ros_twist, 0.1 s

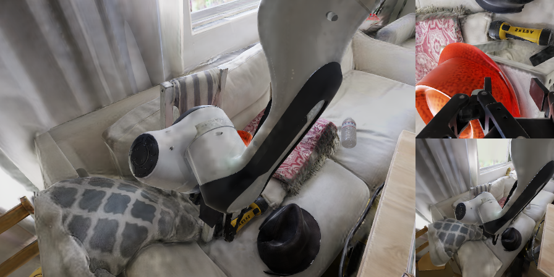R 503 226 300, -2 -56 -83, 16 81 -56, 51. Camera 263 537 842, 49 -54 -68, -78 -63 -6

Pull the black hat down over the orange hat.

twist: {linear: {x: -0.187, y: -0.074, z: -0.115}, angular: {x: 0.10, y: -0.28, z: -0.93}}
gripper: {position: 0.050}
